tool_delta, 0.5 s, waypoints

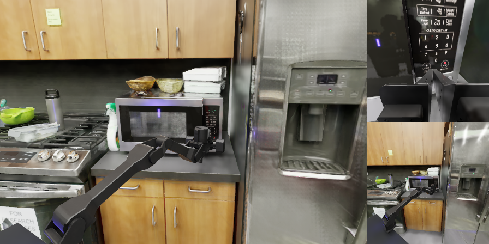R 118 400 1052, 29 8 95, 96 1 -29, 0. Camera 501, 0 28 96, 100 1 0

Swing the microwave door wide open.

R505500501501499500500
